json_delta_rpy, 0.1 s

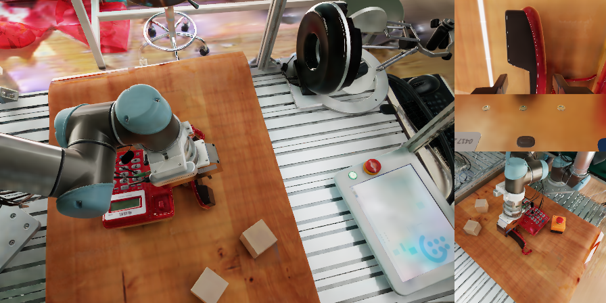R 538 29 32, 24 0 -97, -97 -2 -24, 55. Camera 479 -278 817, 17 42 -89, 97 -23 8

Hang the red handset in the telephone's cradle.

{"arm": {"position": {"x": 0.5, "y": 0.1, "z": 0.0}, "rotation": {"roll": -0.1, "pitch": 0.1, "yaw": -0.2}, "grip": 0.14}}
